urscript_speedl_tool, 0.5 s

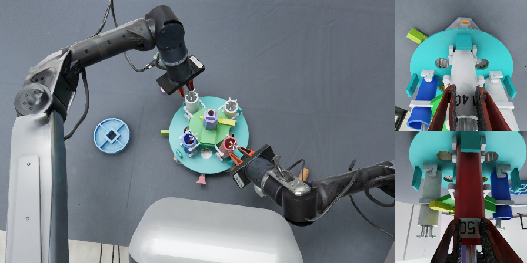R 94 840 177, -42 71 56, -79 1 -61, 16. L -27 854 335, 15 97 -20, 79 0 61, 16. Camera 1027, 0 96 26, 100 0 0

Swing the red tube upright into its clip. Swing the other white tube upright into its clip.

speedl(in_tool([-0.013, 0.001, 0.008, 0.00, 0.00, 0.00]), a=5) # right
rq_move(207) # right
speedl(in_tool([-0.014, 0.000, 0.000, 0.00, 0.00, 0.00]), a=5) # left
rq_move(207) # left
